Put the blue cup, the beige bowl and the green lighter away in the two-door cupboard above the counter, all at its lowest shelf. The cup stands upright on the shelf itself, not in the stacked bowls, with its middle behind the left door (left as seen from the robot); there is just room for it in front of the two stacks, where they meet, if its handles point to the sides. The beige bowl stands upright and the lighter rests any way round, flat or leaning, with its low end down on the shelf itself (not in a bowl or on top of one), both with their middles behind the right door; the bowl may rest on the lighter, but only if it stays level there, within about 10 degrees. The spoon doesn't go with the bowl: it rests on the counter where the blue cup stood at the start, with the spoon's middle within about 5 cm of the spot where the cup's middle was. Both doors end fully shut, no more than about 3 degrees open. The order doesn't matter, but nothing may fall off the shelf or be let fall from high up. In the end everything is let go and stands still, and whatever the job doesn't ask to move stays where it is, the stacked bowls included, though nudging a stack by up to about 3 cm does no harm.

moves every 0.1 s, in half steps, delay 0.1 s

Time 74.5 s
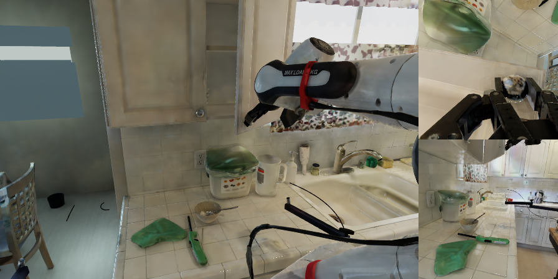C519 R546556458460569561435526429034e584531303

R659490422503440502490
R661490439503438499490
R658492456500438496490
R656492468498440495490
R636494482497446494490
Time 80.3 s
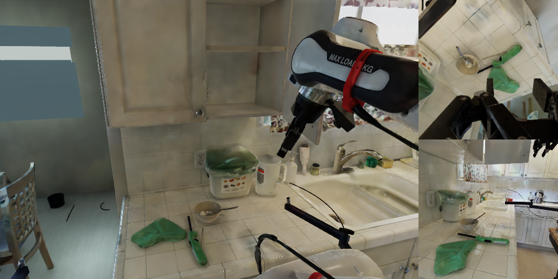C519 R553568417475593529456516411050e575539283

R422554548485502482494
R418552552484500484500
R417554559484500484500
R416556563483500486500
R415564574483498486500
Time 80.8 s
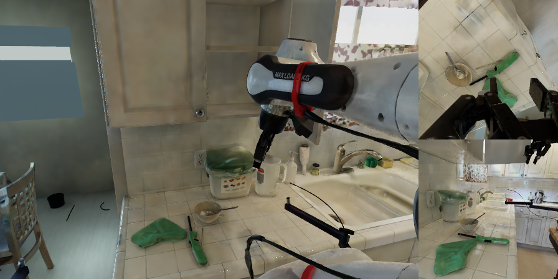C519 R538581425485597519459512410044e570530295

R414570583481498485500
R413588602482496483494
R412602620480496482494
R425614634480494482500
R437618644482496483500
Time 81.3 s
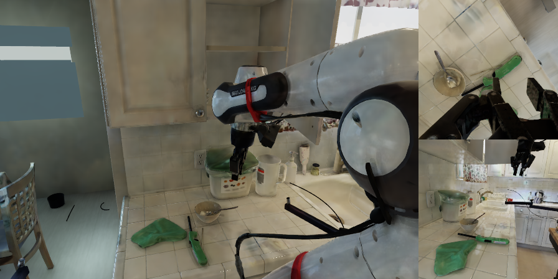C519 R523603442496600508464506407038e559520322

R456620652486496485500
R468618654487494486500
R483616656490492490500
R494614657492490491500
R505612659493490492500
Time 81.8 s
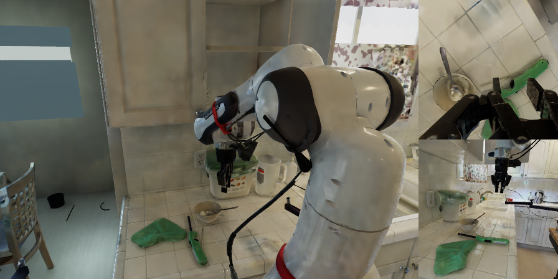C519 R520625463503600501466502406038e546520351

R514610659495490493500
R519600650497490494500
R520592640498492495500
R514564614499492497500
R508540592499494497500
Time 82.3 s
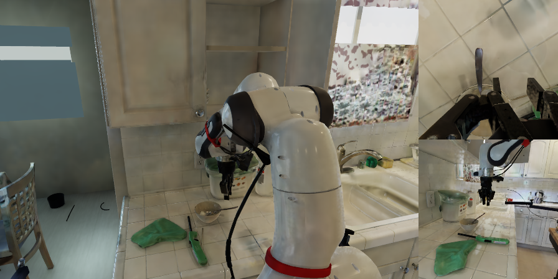C519 R525647485507600499469501405038e537530375

R499510564501494498500
R492490543
R487480527
R487478518
R489482512
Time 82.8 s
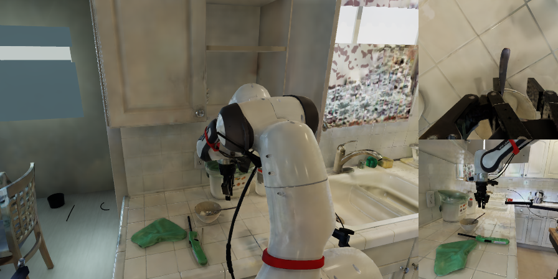C519 R526650491508600500470502405038e535536383

R490484510
R490488506
R494492503
R495498502
hold
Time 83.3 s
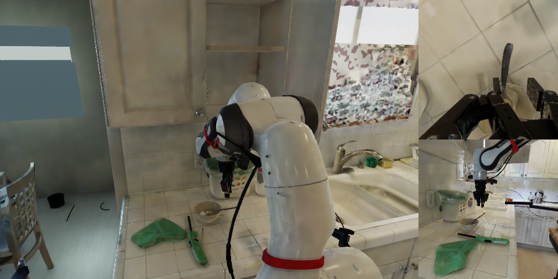C519 R525647493507600500471502404038e535536383

hold
hold
hold
hold
hold
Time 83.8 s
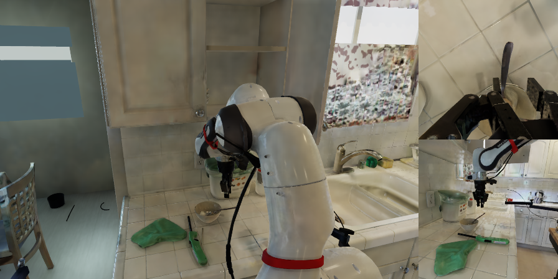C519 R525648493508600499471502404038e534537384

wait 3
R503526499499498502500
R504556500499496502500
R509582500
R511598504502494501500
R511592504
R510578503
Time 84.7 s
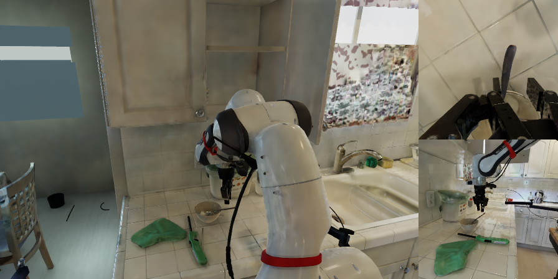C519 R526660492508600498474500404038e533540387

R507562504
R505552503
R503534504
R501520503
R499510502
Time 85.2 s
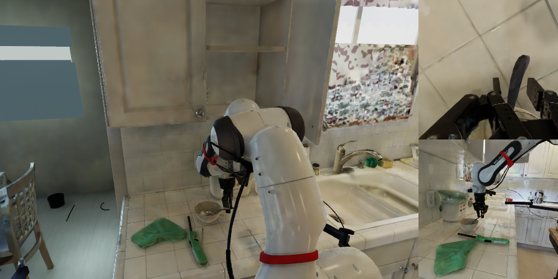C519 R527668493509600498474500403038e532544391

R497504501505500503500
R497504501
R498504499
R500502496
R501500494
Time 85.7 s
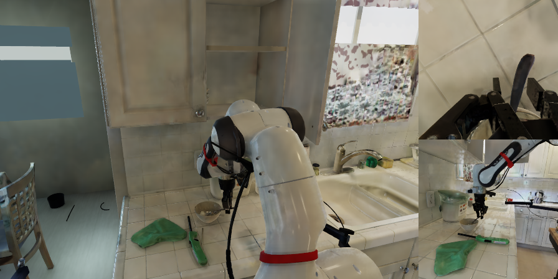C519 R527669494507600500474501403038e533544391

R500496496
R500494496
R500494496
R502494497
R502496497
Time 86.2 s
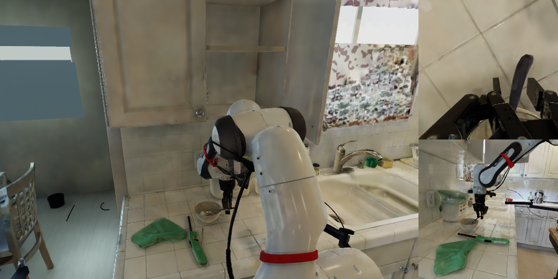C519 R527669493507600500474502403038e533544391

hold
hold
hold
hold
hold
R501500503500500500462
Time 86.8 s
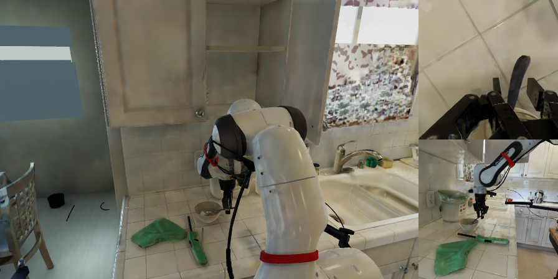C519 R527669493507600500474502403038e533543390

R501500503500502500462
R501500503500502500465
R501500503500502500475
R501500503500502500484
R501500503500502500488
